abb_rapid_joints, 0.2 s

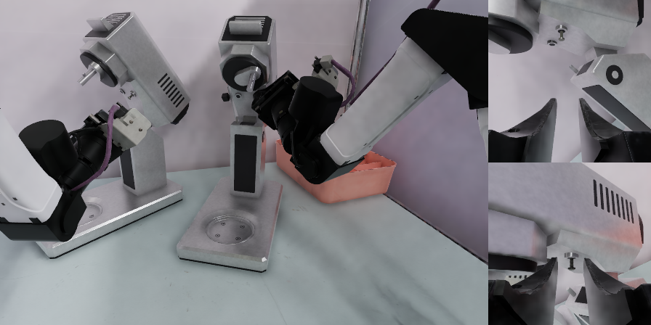R joints 23 110 55 76 28 31, 515 -165 275, 94 -12 32, 11 -78 -62, 26. L joints -17 121 54 87 7 50, 531 153 223, 86 -39 33, -2 -67 -74, 20. Camera -114 55 399, 89 -25 -38, -27 -96 2
T_ROB_R: MoveAbsJ [22.8,109.8,55.1,75.6,28.0,30.9], vmax, fine, tool0;
T_ROB_R: g_MoveTo 26.2;
T_ROB_L: MoveAbsJ [-16.8,121.4,54.3,87.0,7.5,50.0], vmax, fine, tool0;
T_ROB_L: g_MoveTo 19.9;

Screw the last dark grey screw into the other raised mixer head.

T_ROB_R: MoveAbsJ [23.3,107.9,56.4,67.8,28.2,29.9], vmax, fine, tool0;
T_ROB_R: g_MoveTo 26.9;
T_ROB_L: g_MoveTo 20.1;
